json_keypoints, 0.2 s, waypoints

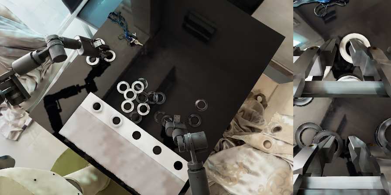R 534 -194 17, 30 16 -94, 47 -88 0, 26. L 642 311 22, 47 -30 -83, -54 -84 0, 26. Camera 365 -145 1202, 16 11 -98, 58 -82 0
{"right": {"points": [498.7, -213.5, 130.2, 523.4, -173.8, 17.2, 545.3, -214.9, 17.2]}, "left": {"points": [585.1, 347.0, 121.2, 629.1, 291.1, 21.7, 654.1, 330.0, 21.7]}}

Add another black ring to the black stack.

{"right": {"points": [498.6, -213.3, 129.7, 523.9, -175.0, 16.8, 543.9, -212.0, 16.6]}, "left": {"points": [584.5, 347.0, 120.8, 627.9, 289.5, 21.6, 655.2, 331.8, 21.8]}}
